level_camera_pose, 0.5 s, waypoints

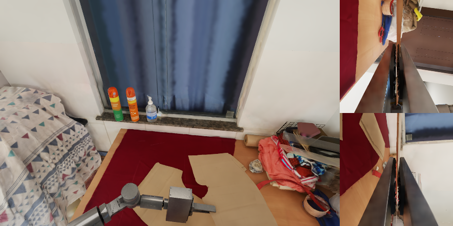R 247 682 192, 21 14 97, 10 -99 12, 1. L 160 683 270, 99 9 -8, 10 -99 12, 1. Base. Camera 829, 0 61 79, 100 1 0
R562671298521514597510401512001 L540671317599509492510401512001 B500500500

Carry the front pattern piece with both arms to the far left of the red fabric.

R537660339490529595514406530000 L510660351596520519514406530000
